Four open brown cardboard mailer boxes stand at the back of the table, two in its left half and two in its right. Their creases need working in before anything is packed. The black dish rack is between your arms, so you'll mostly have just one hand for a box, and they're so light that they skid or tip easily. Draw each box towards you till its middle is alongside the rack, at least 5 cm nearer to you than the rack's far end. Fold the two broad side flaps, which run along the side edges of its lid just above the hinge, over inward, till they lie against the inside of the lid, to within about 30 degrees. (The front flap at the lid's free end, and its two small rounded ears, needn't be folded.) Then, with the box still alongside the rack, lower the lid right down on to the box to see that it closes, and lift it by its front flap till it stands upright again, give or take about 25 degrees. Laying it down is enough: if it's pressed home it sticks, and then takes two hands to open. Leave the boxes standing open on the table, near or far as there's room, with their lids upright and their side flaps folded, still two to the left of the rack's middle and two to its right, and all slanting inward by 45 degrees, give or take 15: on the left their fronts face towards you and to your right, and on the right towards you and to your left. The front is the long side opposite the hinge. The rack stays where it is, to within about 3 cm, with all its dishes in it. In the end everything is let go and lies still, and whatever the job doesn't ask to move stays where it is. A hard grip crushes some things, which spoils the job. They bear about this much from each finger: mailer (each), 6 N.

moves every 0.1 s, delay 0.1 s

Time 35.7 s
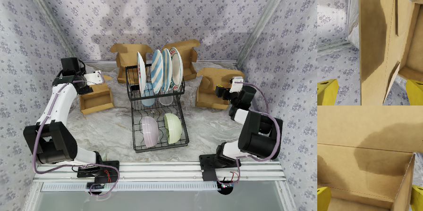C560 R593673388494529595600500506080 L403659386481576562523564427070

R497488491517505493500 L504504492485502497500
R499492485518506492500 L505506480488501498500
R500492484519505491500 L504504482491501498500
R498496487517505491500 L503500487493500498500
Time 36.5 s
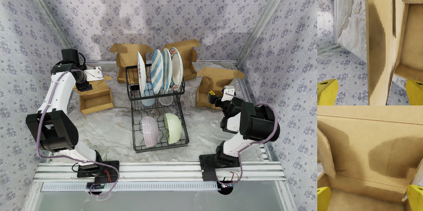C560 R585682383492518598599495509080 L404659385483583553523556420070

R496497506506499494500 L501501495
R501493510506500495500 L500500498
R501488515507499494500
R503484513508500495500
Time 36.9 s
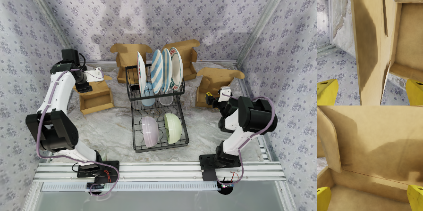C560 R584685385490519598599494512080 L404660384484585551523553419070

R503488507507501495500
R503491501505501496500
R503492500505501496500
R503492500505501496500
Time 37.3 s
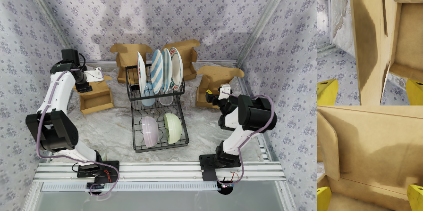C560 R584684387489517598599493512080 L404660384484585551523553419070

R503492500505502496500
R503492500505502497500
R503492500505502497500
R503493500504502498500
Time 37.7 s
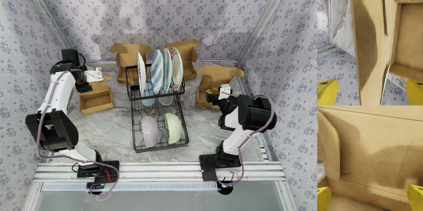C560 R584683388489516598599491513080 L404660384484585551523553419070

R502495499503502498500
R502498499
R502501498
R501504498
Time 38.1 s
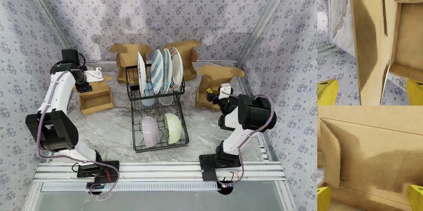C560 R584680388490512599599488512080 L404660384484585551523553419070

R501505498
R500505498
R500503498
R500502499
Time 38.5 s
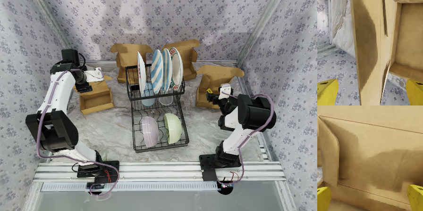C560 R584681388491512599599488511080 L404660384484585551523553419070

hold
hold
hold
R498517491486503506488 L501504497501500500505
R497533482472507511488 L503510493501501500505
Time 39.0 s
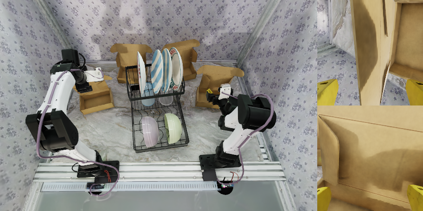C560 R584682387491513599599489511077 L404660384484585551523553419071

R499520480466507501505 L504515489
R503503481466506489512 L505518484
R511479491469503471507 L506511483505501501500
R516463498471499458500 L506506483509501502500
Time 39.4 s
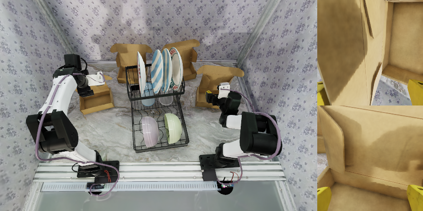C560 R583677385498535594598484508080 L405667380484585549524552418074

R513459500472494451500 L507503483511500503500
R509458499472490449500 L507501485513500503500
R501474499468478454500 L506501488516500504500
R497485501465468459500 L506502489518500505500
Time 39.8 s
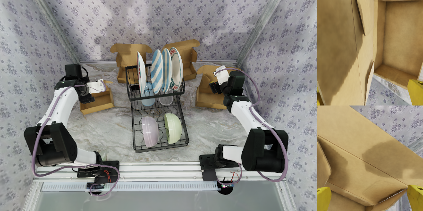C560 R584658391509547588579443523080 L406669373483580557523559423074

R501498503460465461500 L508511483515500505500
R502506501457464462500 L508518478511500504500
R501506500460465466495 L505512485508499504500
R501502500464466470495 L502503494506498503500
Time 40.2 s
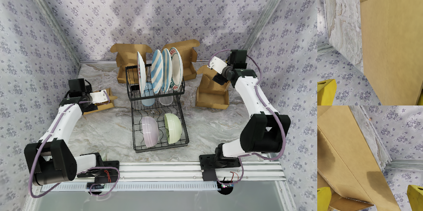C560 R584653398508567574544432558079 L409675367483575563520566427074

R500513493467475482500 L500495503506498503500
R499524488470483491500 L500495502505498502500
R499533483471490498500 L500497500504498502500
R500533485473493500500 L501498499503498502500
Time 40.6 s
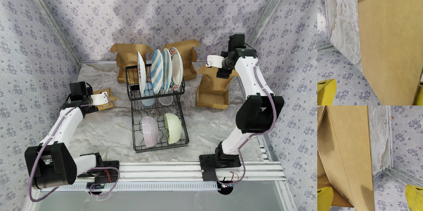C560 R584656402507583556515444581075 L409675367482573565519568429074

R499521483482496501500
R499510478490498501500
R498501470495499501500
R497498464498500501500
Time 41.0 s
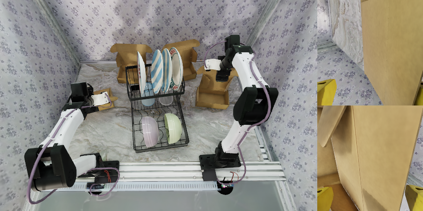C560 R584664401506590542511457590075 L409675366480572567519570431074

R496491465504500500500
R496487469509500500500
R495488473513500499500
R495491477515500499500
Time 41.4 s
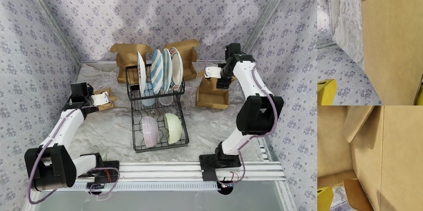C560 R583666389506589544511455589075 L409675366480571567519570431074

R495493481517500499500
R496493485519500499500
R496500481516500499500
R495506475512500499500
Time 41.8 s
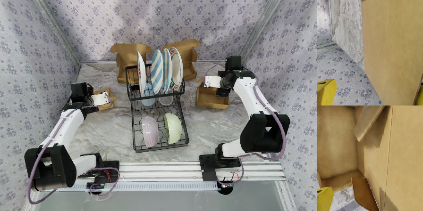C560 R582669380507583555509444582075 L409675366479571567519570431074

R497501483509501500500
R498495493507501500500
R500489503506501501500
R500491502504501501500
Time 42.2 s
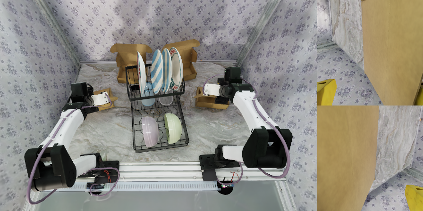C560 R581671376507580560508440579075 L409675366479571567519570431074

R500492500503501501500
R500493499
R500493499
R500495499
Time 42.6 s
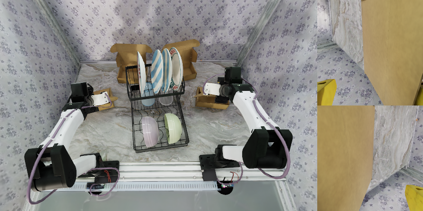C560 R581670376507579561508438578075 L409675366479571567519570431074

R500498499
hold
hold
hold
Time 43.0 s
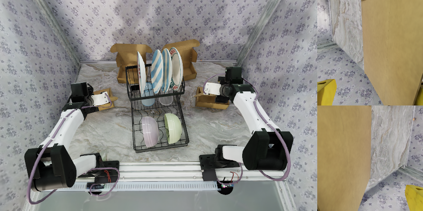C560 R581669376508578562508437578075 L409675366479571567519570431074

R508490504510504506515 L497493509511500502485
R516480509522508511515 L495485518522499505485
R524476506527511515508 L495485518527499506477
R527474505529512517500 L496483518528499507485
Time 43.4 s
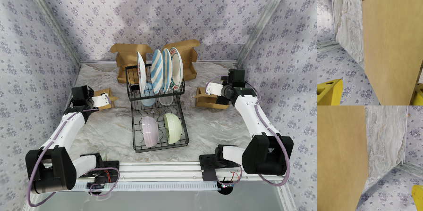C560 R586667375508570571519429568090 L409677367478564573518577438053

R526481503527516526500 L498484512528499506492
R525489500525519535500 L499486508527499506500
R527496497523523541500 L500490504524499506485
R529497496524525544500 L500491503523499505485
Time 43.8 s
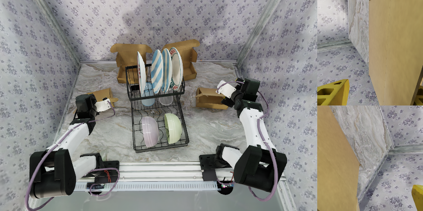C560 R598667372511556582554427543090 L409681365475550583514587452039

R521500496523527547500 L500494502520499505492
R514502496522528550500 L500498500517499504500
R507503497522528552500 L500504500512499503500
R507504497523529553500 L500506499508500502500
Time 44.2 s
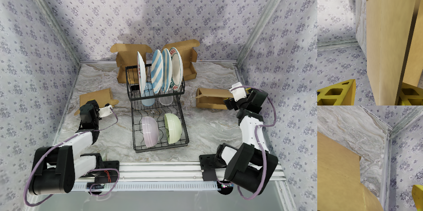C560 R604672369514549586590458509090 L410686362473540588511592462032

R508504498523531550490 L500505500506500502500
R510503499523531548490 L501505500505500502500
R508494507521527531495 L501505501504500501500
R506487514519523516500 L500504501503500501500
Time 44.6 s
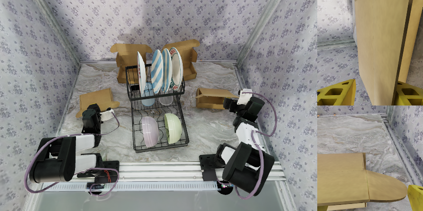C560 R606678366520544588597505476080 L411691360474540588510592462032

R502483520517520505486 L499502501502499501500
R502485521516520501486 L499503500501499501500
R503486521516522500492 L499503500
R503484521517524500500 L499502501
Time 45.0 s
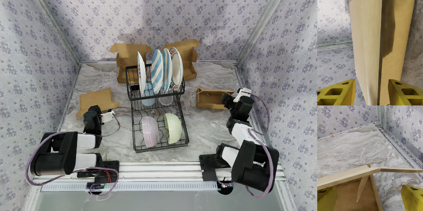C560 R602676373530535589592514464067 L411693360473540588510592462032

R502482522518522499500 L499500502
R501481522519521498500 L499499503
R501484521518518495500 L498499502
R499485522517516493500 L498499502
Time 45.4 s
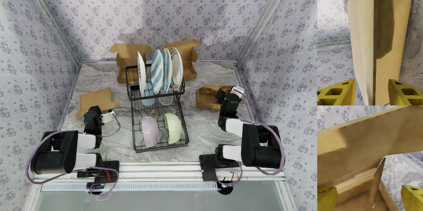C560 R597679379542527587587516453066 L411693360473540588510592462032

R494485522515511493500 L499499502
R488484522514506494500 L499499502
R481481521514497495490
R477484520513490495490 L500498501
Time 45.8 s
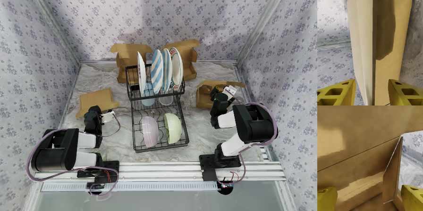C560 R592680384546519587585516451062 L411693360473539588510592462032

R477487517511483492486
R474490516509476490491
R474497511505469487500
R477502507501466484500
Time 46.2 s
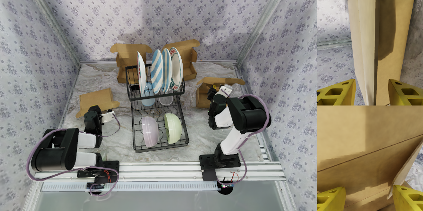C560 R586679387532510594593516467048 L411693360472539588510592462032

R487505504498468482500
R494506503497471481500
R500505501497482485500
R504506500498493489500
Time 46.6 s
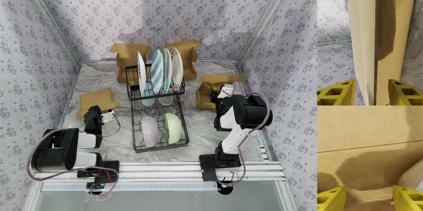C560 R588679388511508599599503489048 L411693360473539588510592462032

R500506500498497493500
R500506501499498495500
R500506501499498496500
R500506501499498496500
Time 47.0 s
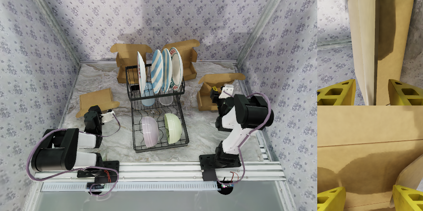C560 R588680388510509599600500490048 L411693360473539588510592462032

R500505501499499496500
R500504500499499497500
R500503500
hold
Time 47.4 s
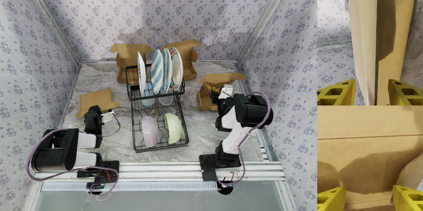C560 R588681388509509599600498491048 L411693360473538588510592463032

hold
hold
hold
hold
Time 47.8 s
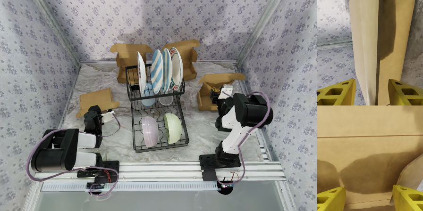C560 R588681388509509599600497492048 L411693360473538588510592463032

R497520483487501501500 L499494501500500500495
R493540466474502503500 L499487503501500500495
R488535457467495497524 L499482505501500500495
R486522458466487491524 L498482506500500500495
R492497470469478478513 L498487505497500501495
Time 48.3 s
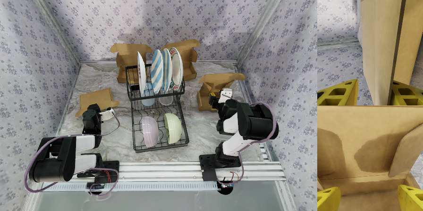C560 R586682379506525597600492496071 L411686362473534590510594467024

R497485477469471468500 L497490504496500500495
R505466488471468457500 L497491505496500500495
R508449491475465449500 L497491506496500500495
R507458494475462446500 L496490508496500500495
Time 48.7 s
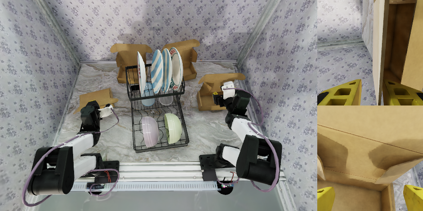C560 R590667379499539592588457519072 L411681363473535589509594466017

R506478495472462447500 L495488509496500499495
R503504496467462449500 L494486511495500499495
R505514497465463449500 L494485511494500498495
R506513499469467456500 L495485513492501498495
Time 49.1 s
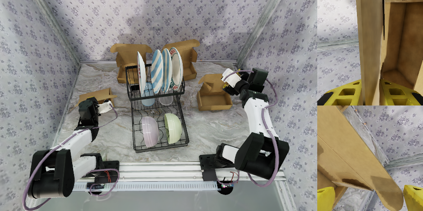C560 R595656385495558582542427554072 L410676367471538588510593464010

R506510501474472462500 L495485515491501497495
R504521499476480475500 L494483517489502497495
R501531497476486485500 L494483519487502496500
R500536498477491492500 L495481515483502495500
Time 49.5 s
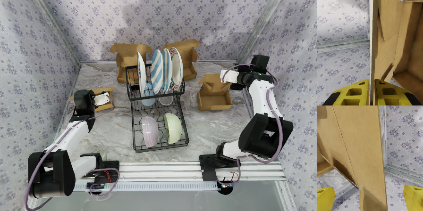C560 R598660389497573569505431573072 L407665373472542586511591460002

R500534501479494495500 L497478509480502494500
R498505513503495494500 L500472499481502494500
R497476523527495494500 L501472490482501495509
R496464518538496494500 L503475484482501495500
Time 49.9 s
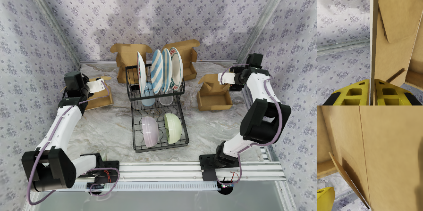C560 R599669393497578562499438578072 L407651377473550583513587452002

R494458513541496496500 L503475482482501495500
R494454511541497497500 L502477480483500494500
R496455509540498498500 L501480478484500494500
R495468504534500501500 L496496467486496494500
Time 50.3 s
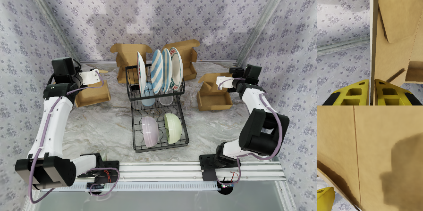C560 R598666395498551586493414551072 L408633373475558578514582444002

R494478499529500503500 L491508459488492494500
R495502490510502507500 L487517450490489494500
R495525482492504510500 L485513445493487495500
R487536472470504510500 L483514443495485496500
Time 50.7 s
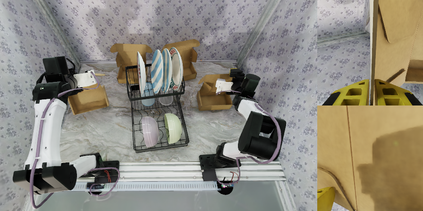C560 R598665394498535594495406535072 L406632360472563572521577440002

R481546460453505509500 L481518445494485497500
R478539461447505506500 L480520447493484497500
R474534462446503503500 L480520448493484497500
R469524470454501500500 L482519448494485496500
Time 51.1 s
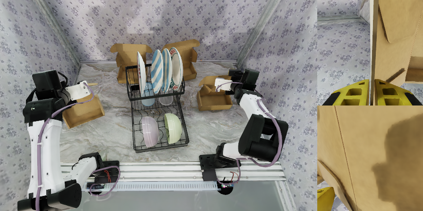C560 R594668391499558582499418558072 L402632345465564568528577443002

R470514477464502497500 L482519447494485496500
R464508481474503497500 L484518447494486496500
R460504485481504498500 L486519449494488496500
R459496496492504500500 L489520451493490495500
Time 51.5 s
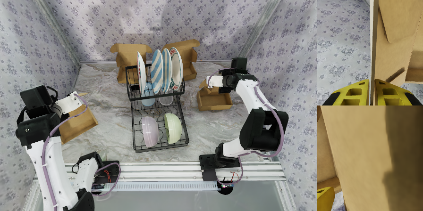C560 R583669390498577563494437577072 L395633327452564560539577449002

R460489506501505501500 L491520453493492495500
R475479512516505502500 L495518455494495494500
R488468518529505503500 L496518459495497494500
R499467514536506503500 L504515479497505494500
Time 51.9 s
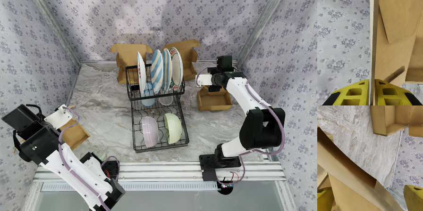C560 R570668393495573568494432573072 L388635304438567542552575458002

R502463508538505503500 L512511502500513495500
R502459508539504502500 L517506519502519496500
R502457508539504502500 L512505515503513496500
R502477501529503501500 L508504510502508496500
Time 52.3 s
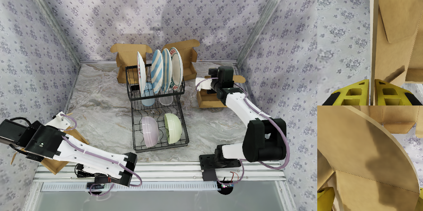C560 R570666393495553585496415553072 L389637303441568543551573454002

R503498494520503501500 L506504507502506496500
R502499494512503501500 L504504506502504497500
R502492497509503501500 L502503504502502497500
R502481502508503501500 L500503502
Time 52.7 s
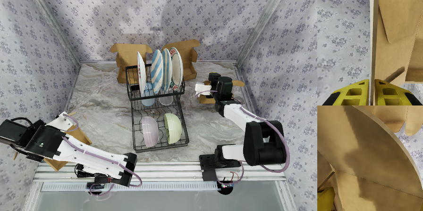C560 R571670391494539592497408539072 L391637305446568549548573452002

R502482502507503500500 L499503500
R502487500504503500500 L498503499
R502489499504503500500 L498503499
R501490499503503501500 L498503499
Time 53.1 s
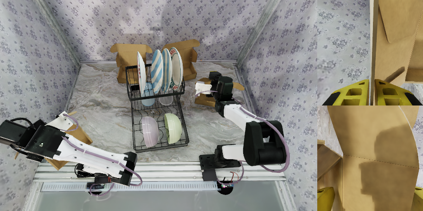C560 R571668392495536593497407536072 L391637305446568549549573452002

R500492499502502501500 L499503499
R499496499 L499502499
hold
hold
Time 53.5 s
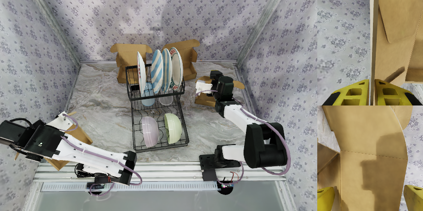C560 R571665391497534594498406534072 L391637305447569549550572452002

hold
hold
hold
hold
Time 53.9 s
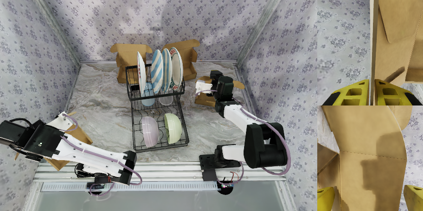C560 R571665391497534594499406534072 L391637305447569549550572452002

R513511497489511498500 L499506500500500501500
R526521494478523495500 L497513501500500502500
R525517500476525497500 L494518499499499504500
R521511505477523500500 L491513497499498509500
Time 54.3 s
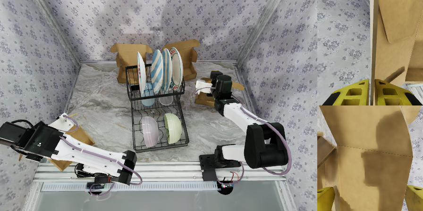C560 R573666392506541591501409541072 L391643305450572548553569452002

R514515508477514503500 L482503502499497511500
R509517509477506505500 L474497507499496512500
R509518509476503505500 L469495516500496510500
R511517508476502504500 L465497519502495508500
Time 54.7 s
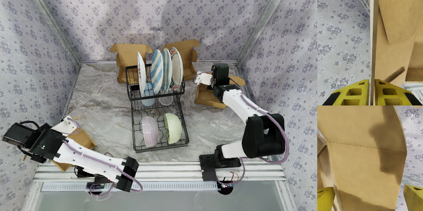C560 R576663398517556581509417555072 L390648307450572548550569448002

R510516501476502504500 L462502522503494506500
R506515494475501504500 L462506523503494506500
R499511486476501504500 L467509521503494506500
R495507482477501504500 L470510519503494506500
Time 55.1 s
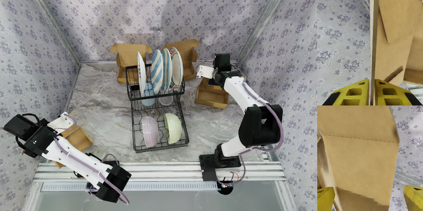C560 R577661401518567572512426566072 L382654314452574548551568447002

R487509484480501504500 L474509516502494505500
R480511489482501504500 L476507515502495504500
R470519495482499504500 L480505512501496503500
R466523498482499504500 L484503510501496502500
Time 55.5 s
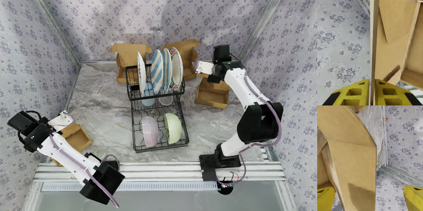C560 R573657399516573566515432572072 L378660317454576546554565447002

R477530500482499505500 L488498507501497504500
R487535500481500505500 L490494505502497505500
R498533504485501504500 L491492504502497506500
R501529509489501503500 L492493503502497505500
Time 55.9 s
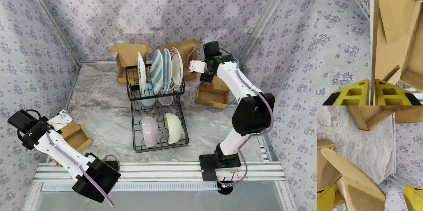C560 R565661402513580558516440579072 L376663319456577545556563446002

R509517509498501501500 L492493503502497505500
R517507510506501500500 L492492503502497505500
R520502510510501499500 L492493503502497505500
R520500508511500497500 L494494502501498504500
